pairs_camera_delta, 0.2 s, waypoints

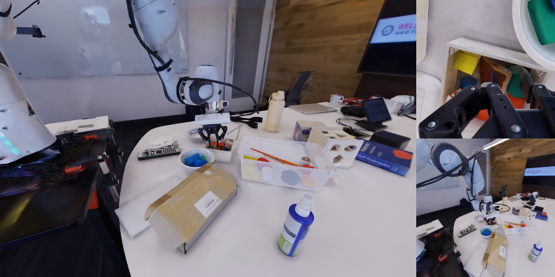R 28 30 754, 11 88 45, -99 8 9, 32. Camera 454, 0 -88 -47

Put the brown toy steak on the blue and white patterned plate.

position x=+8 y=+7 z=+8 rotation rx=+0.4 ry=+0.6 rz=-1.3 grip=-1
